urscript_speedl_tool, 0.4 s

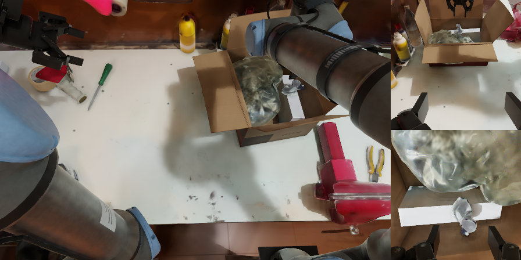R 334 669 556, 19 98 2, 1 -2 100, 57. L -275 488 466, 84 53 13, 16 0 -99, 87. Camera 908, 1 90 44, 100 -2 0

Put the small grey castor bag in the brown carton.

speedl(in_tool([0.083, -0.029, -0.214, -0.02, 0.07, -0.16]), a=5) # right
rq_move(7) # right
speedl(in_tool([0.000, 0.000, 0.000, 0.00, 0.00, 0.00]), a=5) # left
rq_move(0) # left
